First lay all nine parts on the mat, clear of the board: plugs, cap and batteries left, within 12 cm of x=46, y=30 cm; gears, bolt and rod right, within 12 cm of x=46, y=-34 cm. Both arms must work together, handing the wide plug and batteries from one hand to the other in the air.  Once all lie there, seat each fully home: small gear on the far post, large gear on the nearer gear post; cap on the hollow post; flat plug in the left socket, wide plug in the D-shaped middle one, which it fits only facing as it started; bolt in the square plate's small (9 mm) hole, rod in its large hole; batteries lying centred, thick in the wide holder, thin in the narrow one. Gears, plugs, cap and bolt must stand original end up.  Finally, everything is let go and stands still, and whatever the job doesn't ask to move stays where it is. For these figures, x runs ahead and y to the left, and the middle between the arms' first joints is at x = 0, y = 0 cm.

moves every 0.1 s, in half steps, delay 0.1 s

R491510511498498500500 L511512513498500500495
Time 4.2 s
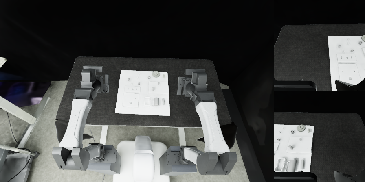C558 R568685366502567574600501497073 L446683370502564576600502495074

R484522522496496500500 L521524526496500500495
R476538537492494499487 L533544543492500499489
R469554546488494499487 L540564552486500500491
R472550539488494499500 L533564545486498500500
R472550541488496499493 L533560545486498500493
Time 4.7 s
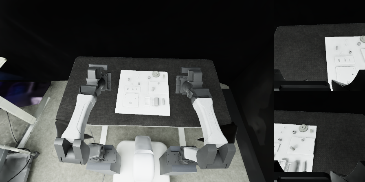C558 R564689371499569573600500501058 L451688377505566575600501492058

R469550548490496499489 L534556551488496499490
R473544545490496499500 L531550545490498501500
R470554541488496499494 L533558545488498501492
R467554548488494499490 L535560548488498501491
R470546541490496501500 L531550543490496499500
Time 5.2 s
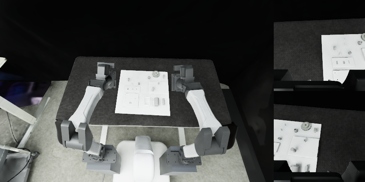C558 R558697380496573569600500506040 L458697386505570571600501492041

R470554541488494501496 L531558541488496499493
R467556546488494501493 L533560547488498501492
R468546540490494501500 L529550541490498501500
R466554540488494499500 L532558539488498501500
R463556546488492499500 L535560544488498501500
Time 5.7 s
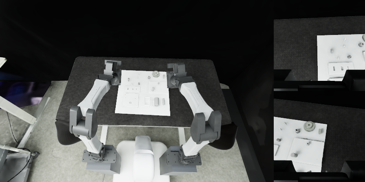C558 R553706389494576564599500510034 L464705395506573568600500491035

R472546535490494499500 L528550535490498501500
R469554534488494499500 L532560535488498501500
R466556542488492499500 L535562540488498501500
R459564551486490500500 L542570552488498501500
R457576545484490498500 L541580546484500502500
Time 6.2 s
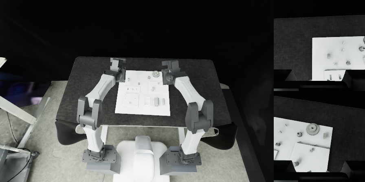C558 R547712399492579561599500514034 L471712405506575565600500491034

R468562524486492498500 L527566527486498502500
R472554521488492499500 L522560522486498502500
R474546523488492499500 L522552522488498501500
R473548527488492499500 L525554525490498501500
R477548513488492499500 L519554510488500503500
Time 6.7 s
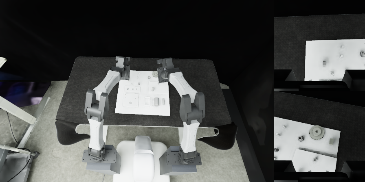C558 R542720407491582557599499517034 L477718413507577563600499490034

R482542500490492499500 L515556504486500504500
R489532493492494499500 L513550505488498503500
R491524495492494501500 L513548509488498503500
R491526493492496501500 L513548505488498503500
R491526495492496501500 L510548503488500503500
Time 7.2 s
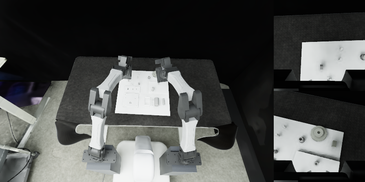C558 R541722409490583556598499519034 L480722416507579561599499490034

R493526493492496501500 L510550501488500503500
R493520495494498501500 L510550503488498503500
R496508496 L510548499488498503500
L508546495490500503500
L505542491490500503500
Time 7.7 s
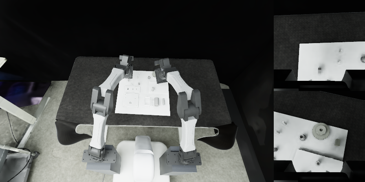C558 R540725408489584552598501520034 L481724418507580560599499490034

L503540492490498503500
L503540492490498503500
L503538492490500503500
L501534492492500503500
L499522494
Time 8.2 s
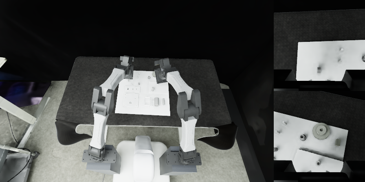C558 R540725408489584552598501520034 L482727418507581558599499490034

L500508496
L498504498
L498504498
L500504498
L500504498
L500504498
L500504498
L500504498
L500504498
L500504498
L500504498
L500504498
L500504498
hold
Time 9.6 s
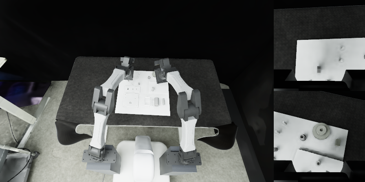C558 R540725408489584552598501520034 L482729417506582557600500490034

hold
hold
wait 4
R499510508 L497506512
R496520515 L497514525
R497520512 L497510525
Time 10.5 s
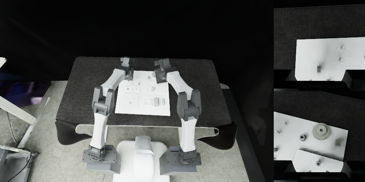C558 R540725408488584553598501520034 L482730417506583556600500490034

R498532514 L497504528
R496538517 L499490532
R496538517 L499484532506502497500
R496530517 L499488526
R494522519 L496494521
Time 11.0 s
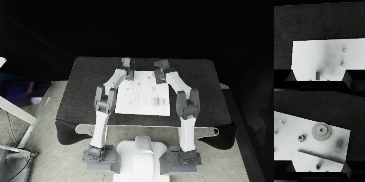C558 R539730409489585552598501520034 L483734421506583556600500490034

R494520519 L496498519
R496524517 L496500519
R496524517 L496498519
R496524515 L496494521
R497520510 L496488521506502497500
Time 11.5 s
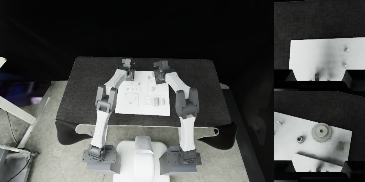C558 R539732411488584553598501520034 L483738421505584554600500490034

R497518508 L496484521506502497500
R497514508 L496480521506502497500
R497514508 L496480519506500497500
R497514508 L494480519506500497500
R497514508 L494480519506502497500
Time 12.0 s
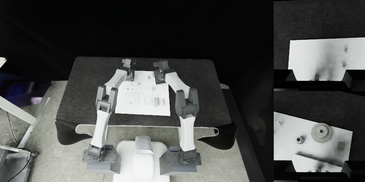C558 R539733411489584553598501520034 L483738422505584555600500490034

R497510508 L494484515
R497502506 L493490509
R497494506 L494498505
R498496502
hold
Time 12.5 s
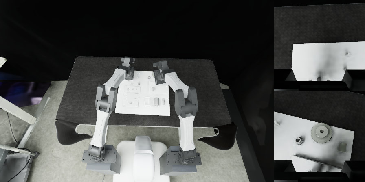C558 R539734412489584553598501520034 L482736424506582556600500490034

hold
hold
R500502500500498500467 L500500500500500500466
R500502500500498500467 L502500500500498500466
R500502500500500500481 L500500500500498500481
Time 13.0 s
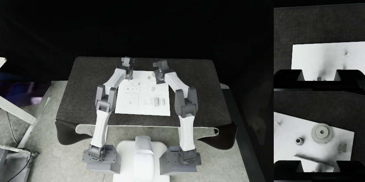C558 R538734412488584553598501520015 L482736424506582556599500490013

R502502500500500498491 L500500500500498500494
R502502500500500498491 L500500500500498500494
R502502500500500500491 L502500500500500500494
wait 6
R502496498 L500490498
R502490498 L500478498
R502486500502500500491 L500468498
R502480500 L500464500
R500474500 L490466497
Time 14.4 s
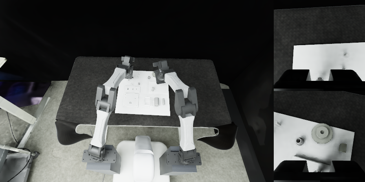C558 R538734412488584553598501520010 L482733424506582556599500490007

R500468500504500502491 L477470492
R500462502506500501491 L450470481500496500494
R500456502506500501491 L423464474
R502452500508500501491 L404458470502494500494
R500444502508500501491 L403446474506494499494
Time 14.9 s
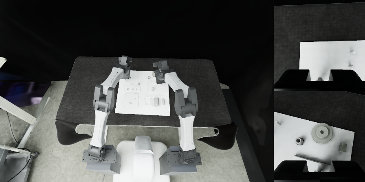C558 R538734412488584552598501520010 L475734422505584554600500492007

R500440500510500501491 L409444474508496499494
R500438502510500503491 L441450476508500499494
R500434500510500503491 L445470474506502501494
R500428500510500503491 L440488470504502502494
R500426500512500503491 L426500464502500500494
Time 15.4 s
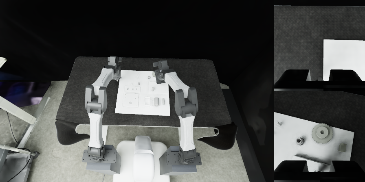C558 R538734412488584553598501520010 L460731419502583556600500497007

R502428500512500503491 L439492472
R514426496512504501491 L441490474504498502494
R525428491510506501491 L445488476506500501494
R550434476508510501491 L455490475
R568442458504514500491 L459492476
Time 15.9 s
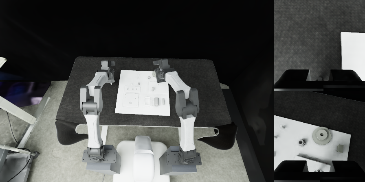C558 R539729412488583555598501520010 L447737416500584555600499500007

R565454465504514500491 L474486483
R571458466504516500491 L484492482
R572462458504516500491 L488498481
R581462451502518500491 L488504481
R587464452504520500491 L488504479
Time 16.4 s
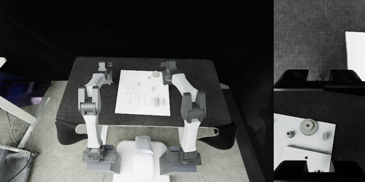C558 R551726405493584554599501512010 L445738416501582557600499499007

R586472454504520500491 L490504479
R581480453504518500491 L489504477
R577496451502518500491 L489504477
R571506454502518500491 L489504477
R562510457502516500491 L489504477
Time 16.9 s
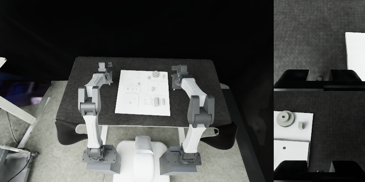C558 R567728396500585553600501499010 L445738416501581558600499499007

R541498469504510500491 L490504479
R535492474504508500491 L490504483
R534488478506508499491 L495504489
R536488478506510499491 L497504492
R528486479504508500491 L499502494
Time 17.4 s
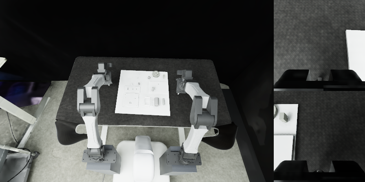C558 R575734391504585552600501492010 L444738414502582558600499499007

R520486484504506500491 L500502496
R517486488506504499491 L500502496
R519488488506504499491
R517486486
R513490487
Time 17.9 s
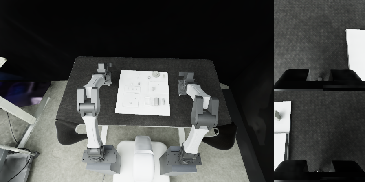C558 R577736390505585552599501490010 L444738414502582557600499498007

R510496485
R510502485
R510502485
R510502483
R510502481
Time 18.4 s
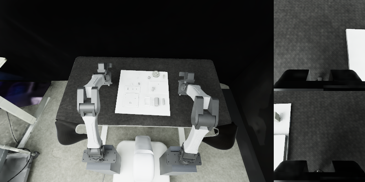C558 R578736391505584554599501489010 L444738414502582557600499498007

R510502481
R510502481
R508502481
R506502485
R503502490
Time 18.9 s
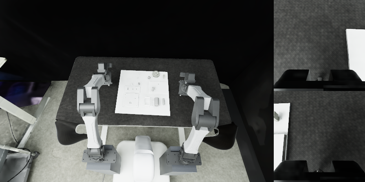C558 R578736390505584555599501489010 L444738414502582557600499498007

R501502494
R501500494
R500500496
R500502496
hold
